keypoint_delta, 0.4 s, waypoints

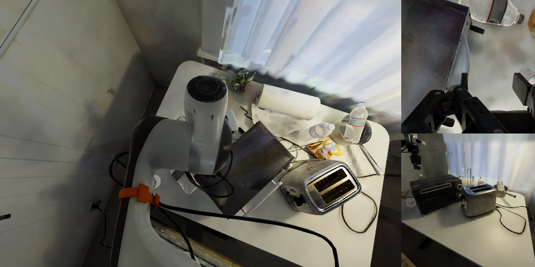R -2 615 83, -3 98 -17, -84 7 54, 58. Camera 898, -1 98 21, 100 1 0

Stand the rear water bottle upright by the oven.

R439562641472502488473491506
